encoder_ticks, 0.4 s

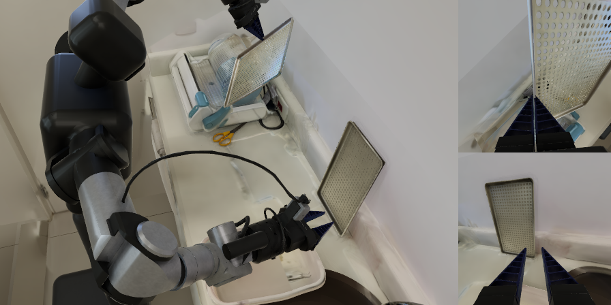R joints -38 -93 65 -111 -114 -33 -114, 521 -340 158, 96 25 -12, 25 -97 -4, 33. L joints 49 137 71 -73 128 61 120, 546 282 336, 55 -31 -78, -66 -73 -17, 5. Camera 122 -888 997, 18 70 -69, 97 -26 0
1618,984,2789,787,756,1672,751,33,2610,3612,2855,1212,3499,2745,3411,5

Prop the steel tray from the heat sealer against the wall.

1618,984,2789,787,756,1672,751,33,2622,3591,2845,1132,3483,2638,3325,0
